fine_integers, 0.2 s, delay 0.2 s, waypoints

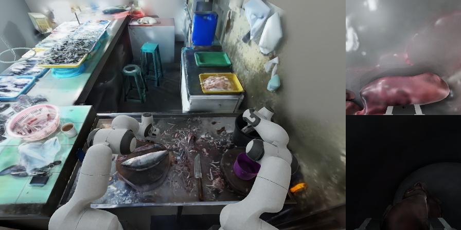R 682 -562 98, -10 35 -93, 56 -75 -34, 42. L 630 207 21, -17 3 -98, -16 -99 0, 0. Camera -86 -12 1129, 68 2 -73, 4 -100 1
68232,-56243,9805,-26377,-8449,-108,4182,62980,20679,2052,-31037,2554,2697,0

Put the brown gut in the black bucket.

69094,-56992,7147,-26516,-8834,-503,4469,63001,20593,2031,-31029,2608,2797,0
